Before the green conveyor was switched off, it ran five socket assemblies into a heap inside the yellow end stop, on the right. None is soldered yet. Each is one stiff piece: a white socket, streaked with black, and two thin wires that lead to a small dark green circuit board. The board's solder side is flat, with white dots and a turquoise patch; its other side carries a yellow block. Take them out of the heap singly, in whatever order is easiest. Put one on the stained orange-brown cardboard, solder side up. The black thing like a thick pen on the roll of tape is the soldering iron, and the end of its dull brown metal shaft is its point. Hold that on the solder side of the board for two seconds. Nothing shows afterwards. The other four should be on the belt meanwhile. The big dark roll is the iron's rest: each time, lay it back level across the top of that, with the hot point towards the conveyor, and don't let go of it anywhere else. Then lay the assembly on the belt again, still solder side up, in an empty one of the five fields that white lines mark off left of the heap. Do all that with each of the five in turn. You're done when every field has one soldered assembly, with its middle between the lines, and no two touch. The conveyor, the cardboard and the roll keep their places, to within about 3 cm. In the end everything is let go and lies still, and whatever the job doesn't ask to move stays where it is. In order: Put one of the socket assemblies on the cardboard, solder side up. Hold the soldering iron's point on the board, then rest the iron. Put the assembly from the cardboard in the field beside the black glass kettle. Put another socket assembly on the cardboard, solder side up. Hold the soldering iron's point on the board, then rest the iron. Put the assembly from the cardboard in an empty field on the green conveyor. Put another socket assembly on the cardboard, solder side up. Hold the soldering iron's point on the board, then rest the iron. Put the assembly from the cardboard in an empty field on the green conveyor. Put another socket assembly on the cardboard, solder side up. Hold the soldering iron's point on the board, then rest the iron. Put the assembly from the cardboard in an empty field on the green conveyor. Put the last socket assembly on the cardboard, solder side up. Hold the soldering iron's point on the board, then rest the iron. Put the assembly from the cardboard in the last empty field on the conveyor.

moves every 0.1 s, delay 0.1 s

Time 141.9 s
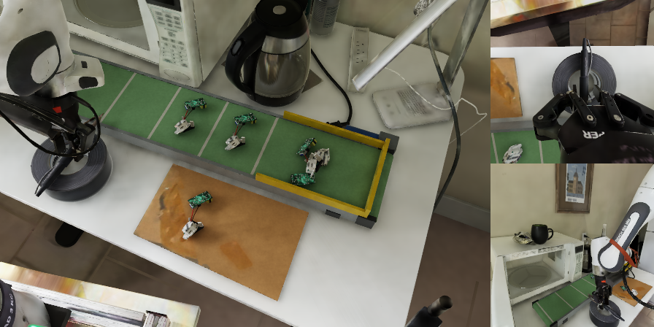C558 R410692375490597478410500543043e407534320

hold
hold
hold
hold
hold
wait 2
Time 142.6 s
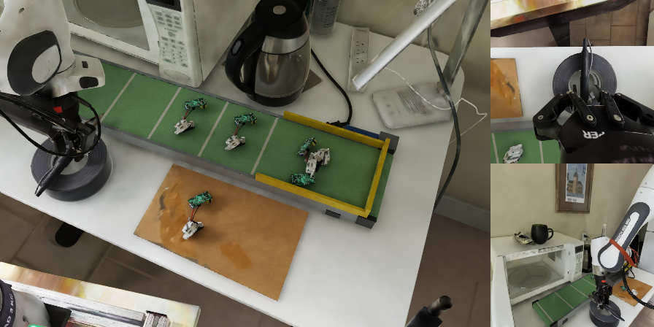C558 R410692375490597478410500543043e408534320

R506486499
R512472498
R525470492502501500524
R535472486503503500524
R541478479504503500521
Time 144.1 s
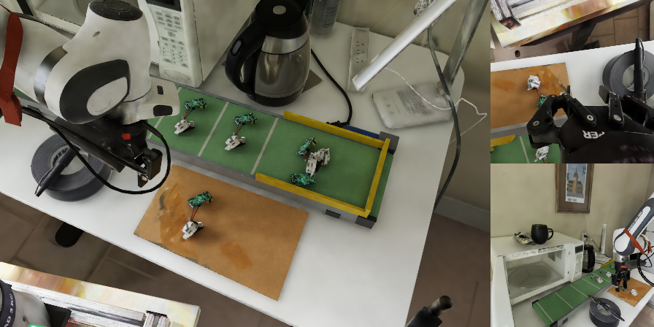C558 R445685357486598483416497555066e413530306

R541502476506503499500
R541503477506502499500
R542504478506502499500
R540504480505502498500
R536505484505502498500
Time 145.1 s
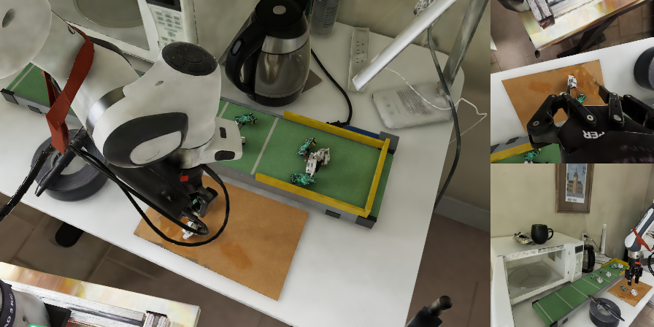C558 R470685342485598490421494561066e419531303

R515504499504501499500
R515504499504501499500
R514504499504501499500
R514505499504501499500
R513505499503501499500
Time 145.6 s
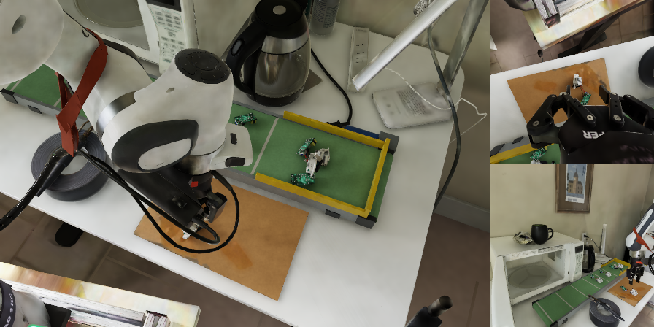C558 R473685340484598491422493562066e421531304

R510504500503500499500
R508504502503500499500
R506504503503500499500
R505503503503500499500
R504503503503500499500
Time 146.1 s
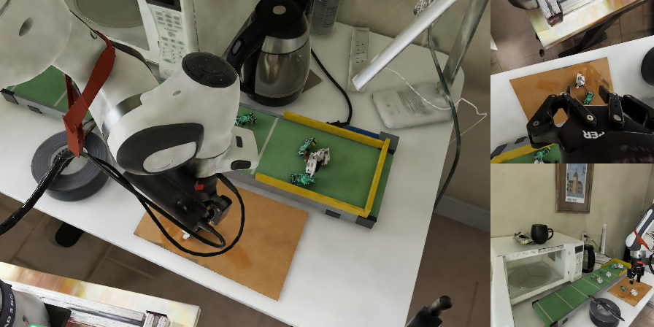C558 R475686339485598491422493562066e422531304

R504503503503500499500
R504503502503500499500
R502503502
R500502501
R499501501
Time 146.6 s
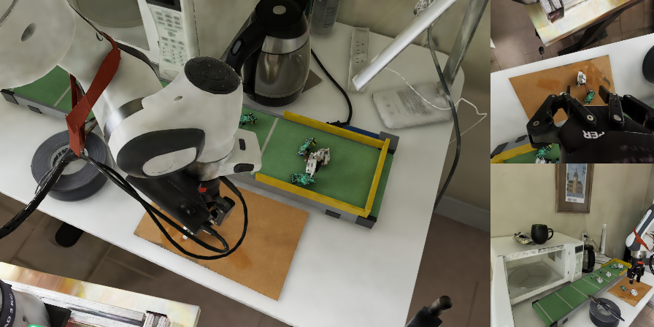C558 R476686339485599494422492562066e422532305

R498500502
R498499501
hold
hold
hold
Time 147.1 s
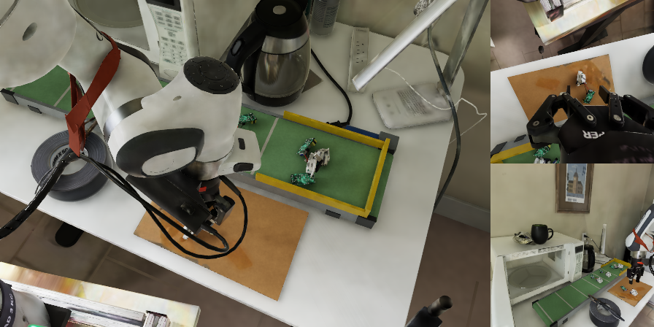C558 R476687340485599494422492562066e423532306

hold
R497514499500500500485
R496529499500500500485
R496529499500500500488
R497533499
R498533501
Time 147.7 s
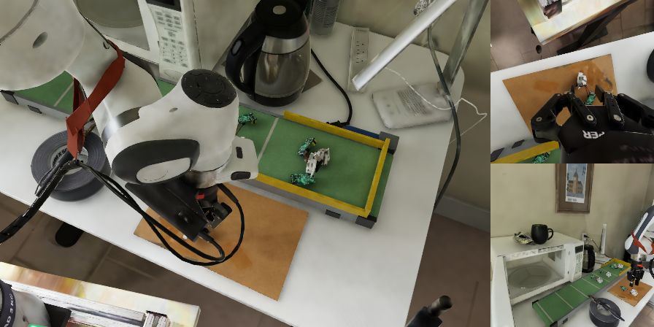C558 R475693339486599495423492563051e425534310

R498531502
R499528502
R500520499
R501512497
R502506498500499500460
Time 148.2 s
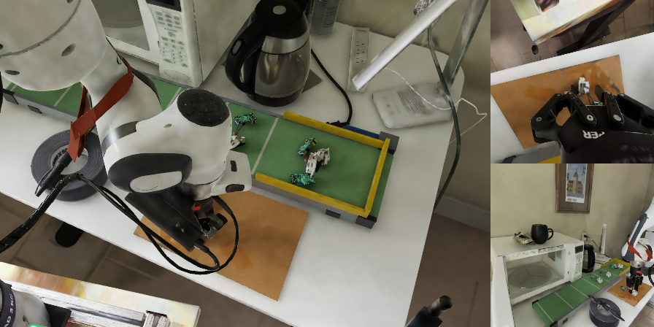C558 R473701338486599494422493562051e430537317

R502503500500499500460
R502501502500499501460
R501501502500499501461
R501501502500499501470
R501501502500499501471
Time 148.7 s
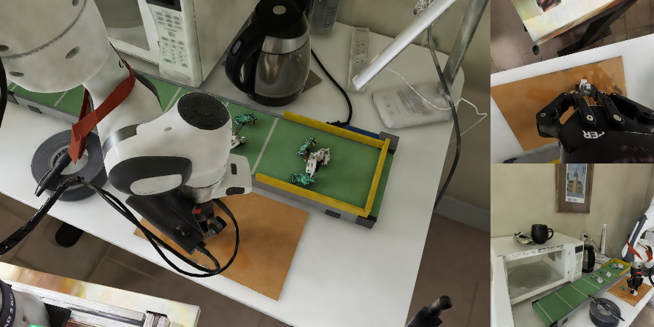C558 R473702338486599494422493562030e430538318

R501501502500499501471
R501501501
hold
hold
hold
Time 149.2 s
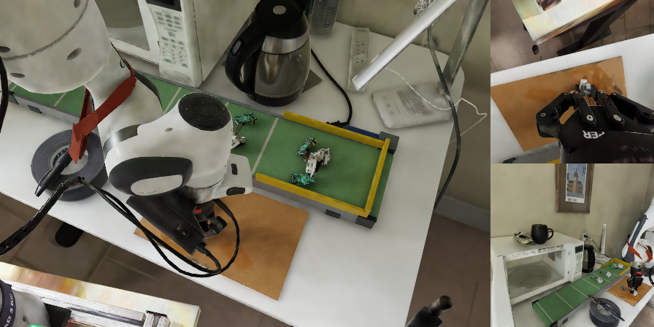C558 R474702338486599494422493562030e430538317

R495483499
R488466497
R481459508500502501490
R474457521502504501490
R468460532503505502490
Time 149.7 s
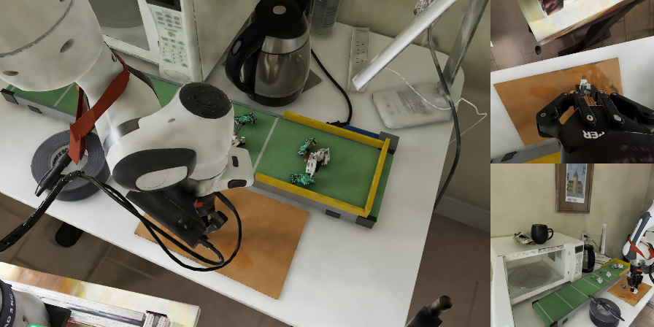C558 R473695340486599493421493561030e427535313

R470470525502504501490
R471478527501504501490
R471484529501504502490
R470487535501504502490
R475489531501504502490
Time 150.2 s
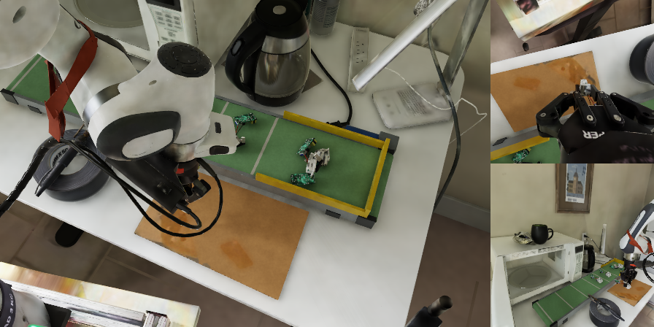C558 R465688352485599496422491562030e420532309

R476488535501505502490
R476488538501506503490
R474488542501506503490
R477490535501506503490
R477491536501505503490
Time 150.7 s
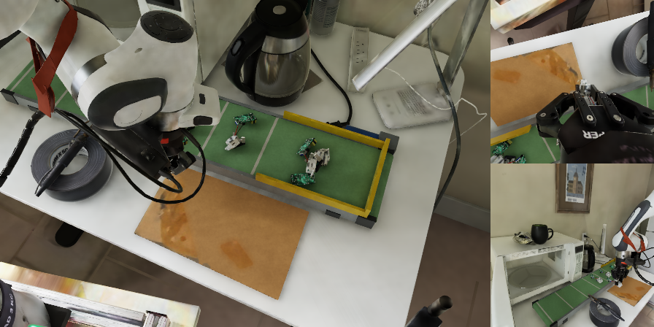C558 R458685366484599498424489564030e418532311

R477492537500506503490
R475493541500506504490
R478495535500505503490
R478495536500505503490
R477495537500506503490
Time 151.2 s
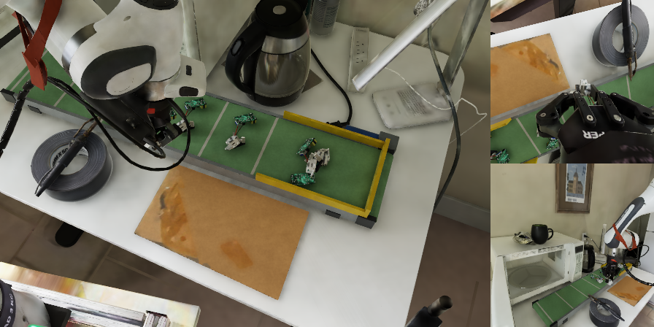C558 R452682379482598500426487566030e416533314

R475494541500506504490
R478495535500505504490
R478499536500505503490
R478503538500506503490
R476505539499506503490
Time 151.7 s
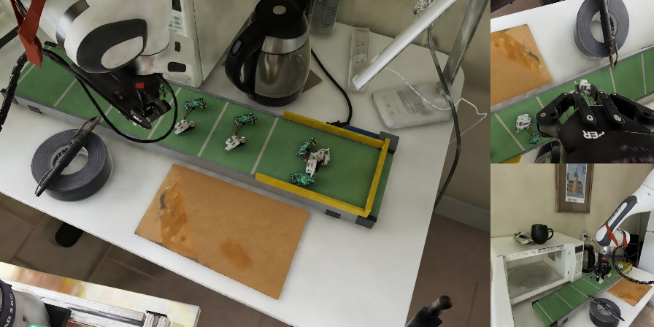C558 R445681393480598502428484568030e416535319

R479505534499505503490
R482512527499505503490
R487517519499505503490
R490519514499505503490
R492519512500504502490
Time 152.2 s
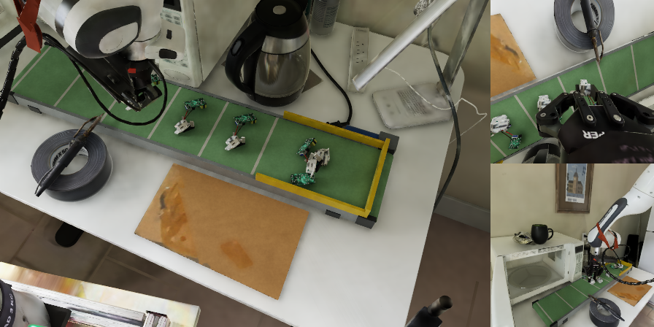C558 R440684403478598502430483569030e417538326

R493516511500504501490
R494511509501503501490
R495509507
R496509505
R497509504
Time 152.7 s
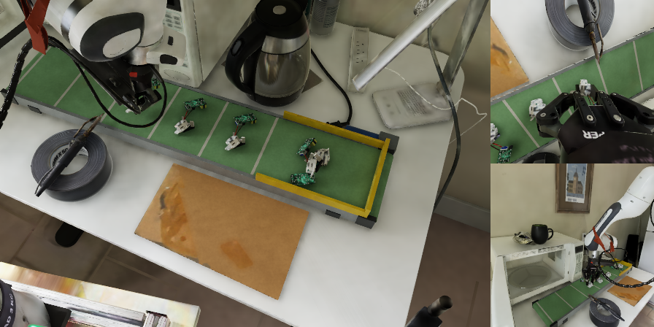C558 R439689405476597502432482571030e418541331

R498510503
R498510502
R498507502
R498505502
R498502502
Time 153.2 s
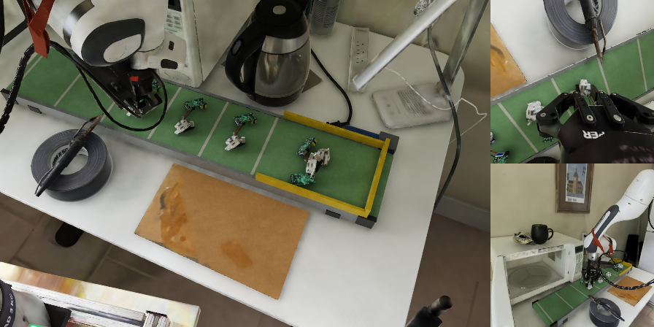C558 R439692405476597502432482571030e419542333

R498501503
R498500502501502500523
R498500502501502500523
R498501501501501499523
R498501501501500499515
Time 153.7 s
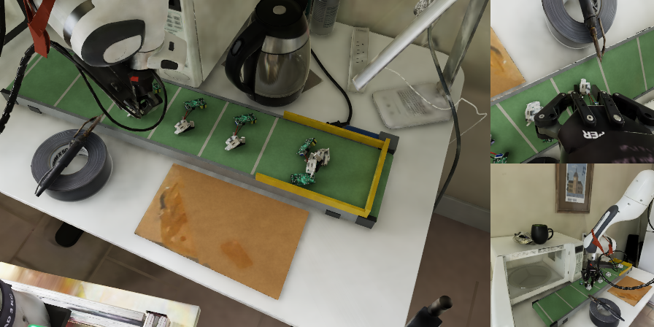C558 R439692406476597503433482572046e419542333

R498501499500500499506
R498501498
R499501497
R501500497
R501500497
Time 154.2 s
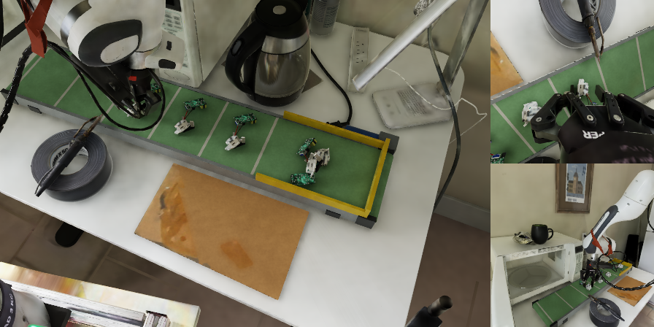C558 R438692406477597503432482571052e418542333

R501499498
hold
hold
hold
hold
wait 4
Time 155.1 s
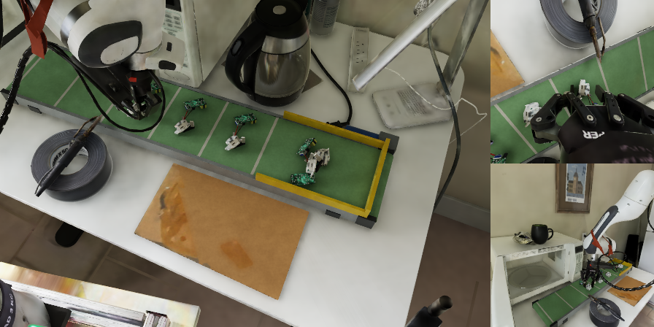C558 R438692406477597503432482572052e418542333

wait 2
R509484496
R517469493500499499500
R529467487499496497515
R536469481497493496514
R540475477496491495511
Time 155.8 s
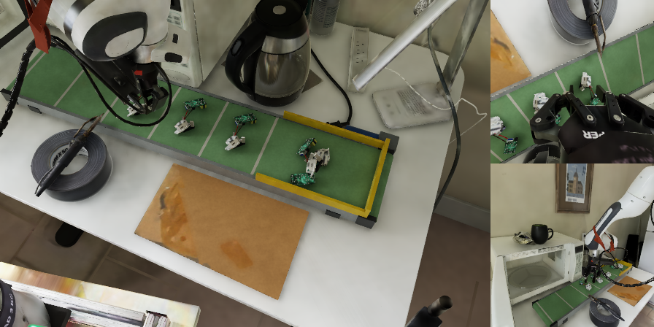C558 R446685405481598504431483570064e418540329

R531485479496492496500
R533491479496492496500
R536495478495490495500
R542496476495489495500
R536497479496490496500
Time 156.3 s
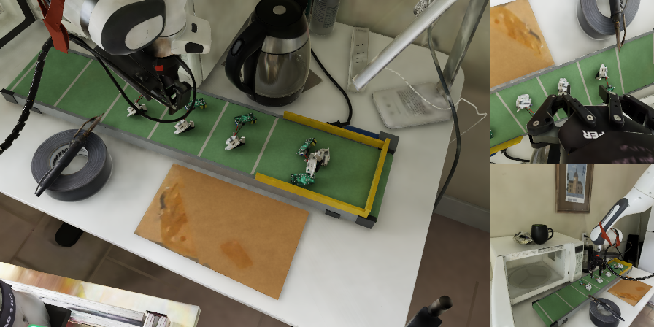C558 R459681398488599500425492565066e418538325

R538496480496490496500
R540495481496489495500
R545494480495488495500
R539495484496490496500
R541495483496490496500
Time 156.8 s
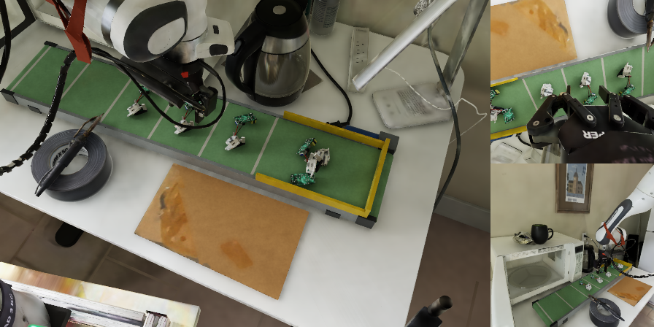C558 R473679392496600496419499558066e421537323

R543496482495490495500
R547496481495489494500
R540497484496490495500
R542498484496490495500
R545499484496489494500
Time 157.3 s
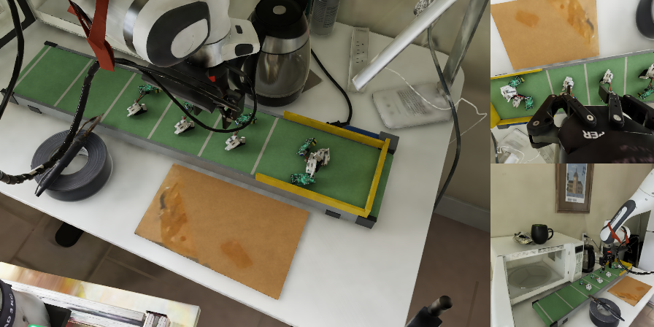C558 R486677385503600493414506551066e423537322

R551499483495488493500
R545501486496490494500
R546502487496490494500
R549503486496489493500
R553503484495488492500
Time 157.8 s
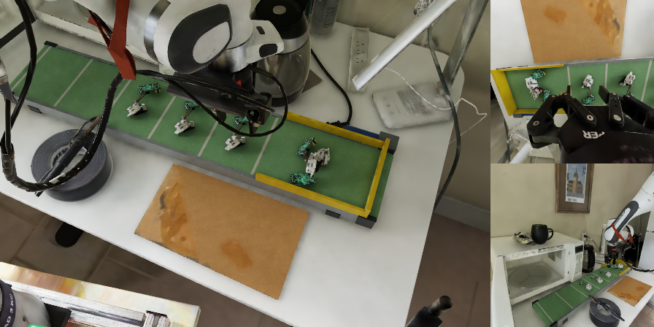C558 R499675379511599491411513543066e425538321

R546503487496490494500
R547503486496490494500
R548503487496489493500
R549503486495489493500
R546503487495490494500
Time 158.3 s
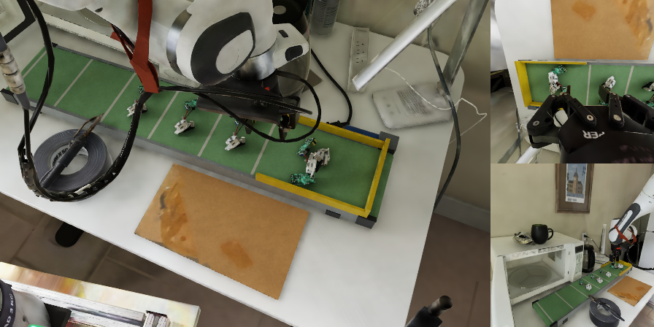C558 R513673374519598491409522535066e428539322

R536504491496492496500
R531504493496493496500
R528505494496493496500
R527505494496493496500
R526505494496493497500
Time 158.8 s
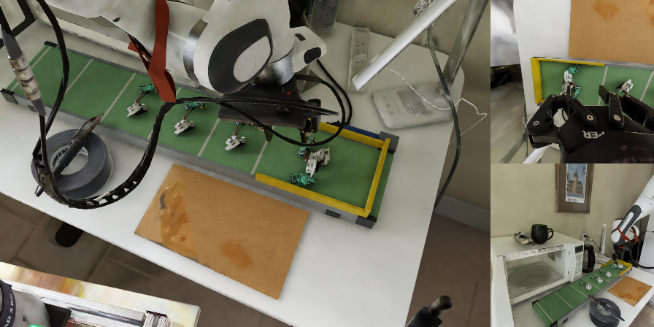C558 R521673371524596490408526530066e430540323

R524505494497494497500
R523504495497494497500
R522504495497494497500
R522505495496494498500
R521505495496495498500
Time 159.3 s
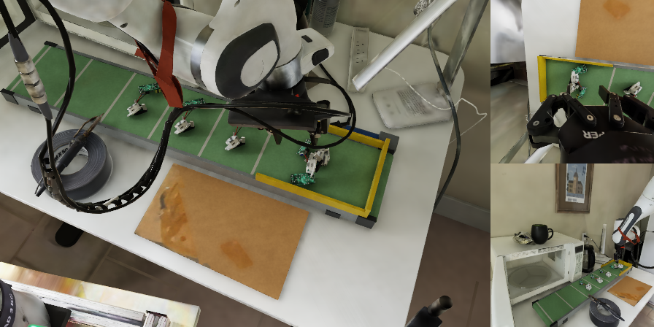C558 R525673369527596490408528527066e431541323

R518505496497495498500
R516505497497496499500
R513506498497496499500
R513506498497496499500
R512506498497496499500
